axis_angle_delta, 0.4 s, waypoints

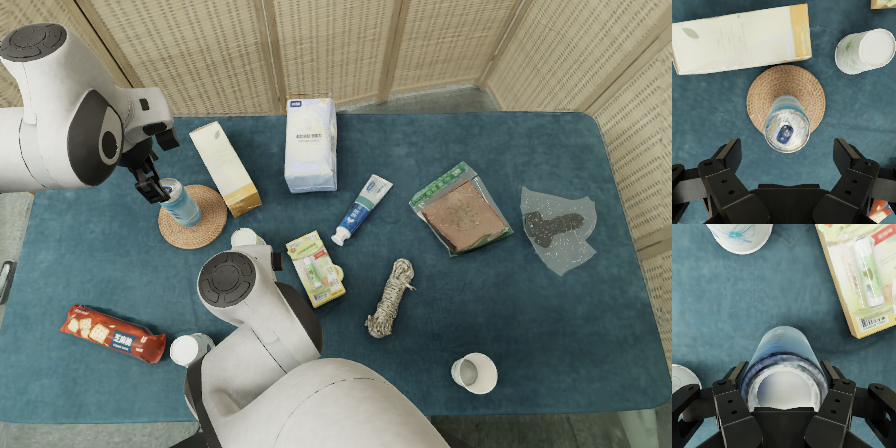R 328 84 86, 0 0 -100, 3 -100 0, 62. L 565 274 206, 0 0 -100, -93 -37 0, 80. Camera 230 -35 876, 33 -2 -94, -3 -100 2

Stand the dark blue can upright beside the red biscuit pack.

right position: -0.1 0.0 1.2; gripper: 2.2
left position: -0.1 0.1 0.8; rotation: 0.84 0.52 0.15 0.3
